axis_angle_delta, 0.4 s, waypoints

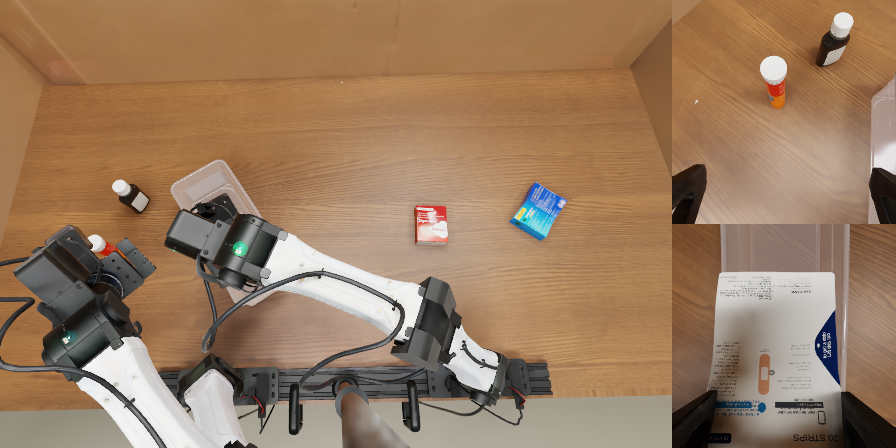R 228 195 197, 30 22 -93, 53 -85 -3, 71. L 193 411 232, 49 41 -77, 64 -77 0, 95. Camera 23 29 900, 34 -1 -94, -3 -100 -1

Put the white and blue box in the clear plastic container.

right position: -0.3 -0.8 -6.9; rotation: -0.90 0.18 0.39 2.5; gripper: 6.8
left rotation: 0.43 -0.51 -0.75 0.1
